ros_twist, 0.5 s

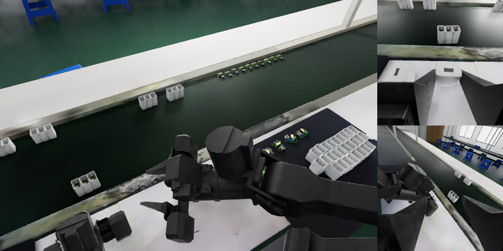R 233 34 268, 56 75 -34, 83 -52 21, 58. L 324 190 56, 79 1 -61, 2 -100 1, 34. Camera -14 82 689, 61 -33 -72, -48 -88 0

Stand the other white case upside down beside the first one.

right_twist: {linear: {x: 0.000, y: 0.000, z: 0.000}, angular: {x: 0.00, y: 0.00, z: 0.00}}
right_gripper: {position: 0.058}
left_twist: {linear: {x: 0.000, y: 0.000, z: -0.017}, angular: {x: -0.01, y: 0.00, z: 0.00}}
left_gripper: {position: 0.028}
